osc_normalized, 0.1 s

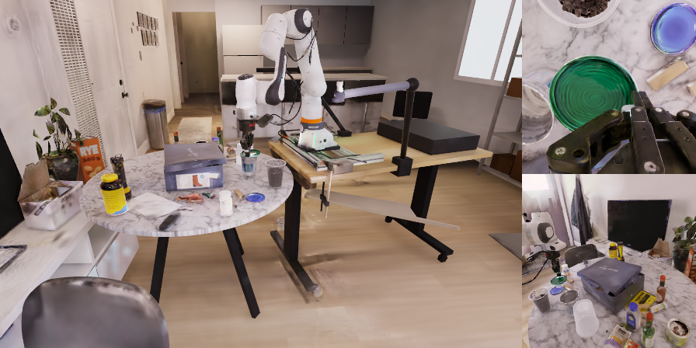R 430 235 174, -1 -1 -100, 56 83 -2, 3. Camera 779 1530 635, -28 -88 -39, -95 30 0

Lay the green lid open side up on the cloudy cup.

[-0.006, -0.082, -0.005, 0.000, -0.004, -0.035, 1.00]
